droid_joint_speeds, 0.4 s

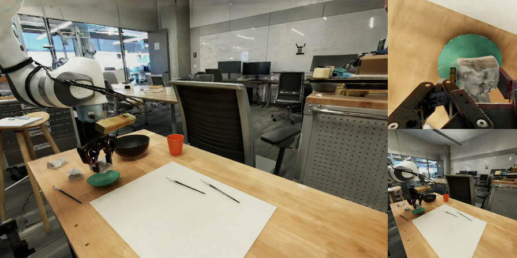R joints 0 15 18 -139 -9 154 -84, 462 161 69, 0 0 -100, -94 -35 0, 49. Camera 240 -468 387, 70 64 -31, 67 -74 -2

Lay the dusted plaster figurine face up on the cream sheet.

[-0.04, 0.03, -0.10, 0.03, 0.08, -0.01, 0.16, 0.89]
